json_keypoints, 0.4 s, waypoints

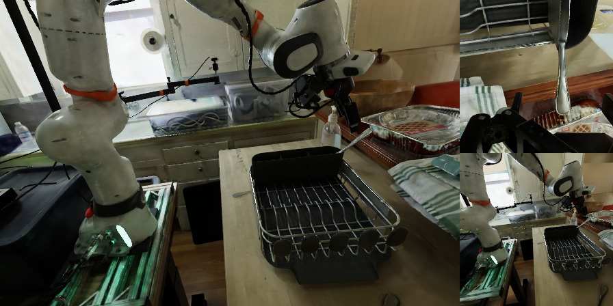R 677 58 266, 41 12 -90, 15 97 20, 83. Camera 288 -539 519, 5 90 -44, 99 -10 -11
{"arm": {"points": [627.8, 44.0, 374.4, 669.2, 8.7, 255.8, 684.5, 108.1, 275.9]}}

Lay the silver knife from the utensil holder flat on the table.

{"arm": {"points": [672.3, 67.2, 297.3, 717.4, 51.2, 182.4, 724.9, 115.8, 195.5]}}
